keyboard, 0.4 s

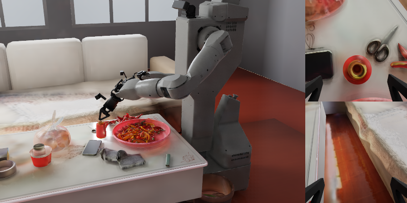R -262 702 2193, -91 42 -8, -9 0 100, 89. L -303 741 1776, -58 81 10, 17 0 99, 88. Camera 886, 0 34 94, 100 0 0

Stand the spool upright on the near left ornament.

R> x1 L> a5 f34 w2
